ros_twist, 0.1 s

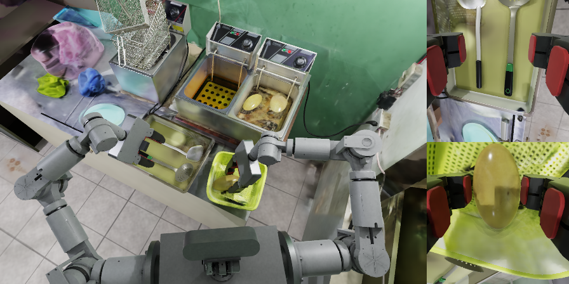R 393 -88 30, -2 27 -96, -100 -8 0, 84. L 515 270 190, 21 -20 -96, -82 50 -29, 106. Camera -14 12 1239, 47 -2 -88, -7 -100 -2

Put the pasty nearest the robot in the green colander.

right_twist: {linear: {x: 0.000, y: 0.000, z: 0.000}, angular: {x: 0.00, y: 0.00, z: 0.00}}
right_gripper: {position: 0.094}
left_twist: {linear: {x: 0.000, y: 0.000, z: 0.000}, angular: {x: 0.00, y: 0.00, z: 0.00}}
left_gripper: {position: 0.106}
